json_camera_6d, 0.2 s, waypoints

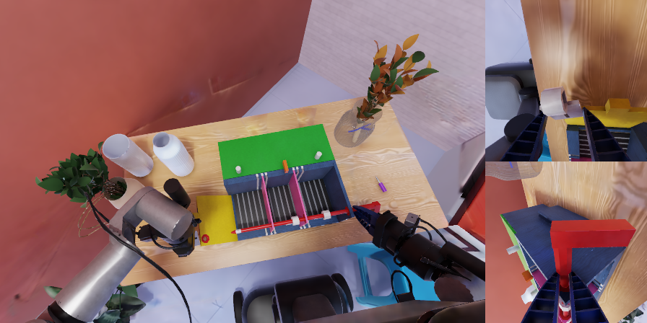R 356 155 727, -41 -41 82, 14 86 50, 12. L -161 242 724, 4 50 87, -13 -86 50, 47. Camera 895, -5 -37 -93
{"right": {"position": [0.356, 0.155, 0.727], "rotation": [0.903, -0.317, 0.289, 0.140, 0.856, 0.498], "gripper": 0.012}, "left": {"position": [-0.161, 0.242, 0.724], "rotation": [-0.991, 0.127, -0.032, -0.126, -0.859, 0.495], "gripper": 0.047}}

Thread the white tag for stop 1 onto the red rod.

{"right": {"position": [0.356, 0.156, 0.727], "rotation": [0.903, -0.317, 0.289, 0.140, 0.855, 0.499], "gripper": 0.000}, "left": {"position": [-0.137, 0.243, 0.724], "rotation": [-0.979, -0.170, 0.116, 0.204, -0.865, 0.459], "gripper": 0.004}}
